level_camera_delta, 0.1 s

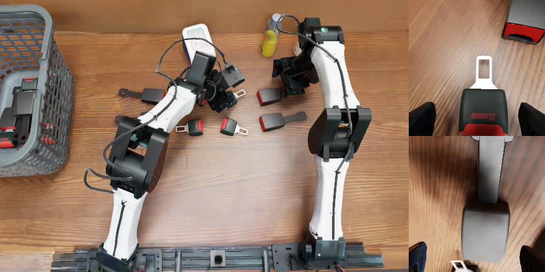R 251 823 482, -26 96 2, 25 9 -96, 73. L 85 828 460, 58 73 37, 48 6 -87, 66. Camera 888, 1 94 35, 100 -1 0

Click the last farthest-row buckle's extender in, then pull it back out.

R502530496492501499501 L499527496493498500501
